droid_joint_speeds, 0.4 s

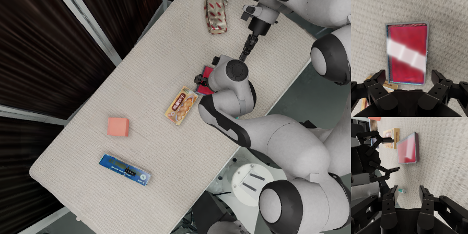R joints -17 35 -13 -114 42 94 -118, 429 -330 76, -24 82 -53, 15 -50 -85, 40. L joints -80 39 36 -116 -27 150 -7, 449 -157 37, 14 6 -99, -91 -39 -15, 85. Camera 385 109 1190, 7 -7 -99, -74 -68 0

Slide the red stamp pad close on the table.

[-0.03, 0.00, 0.03, 0.00, -0.02, 0.01, 0.01, 0.53, 0.02, -0.01, -0.02, -0.01, 0.01, 0.02, 0.01, 0.00]
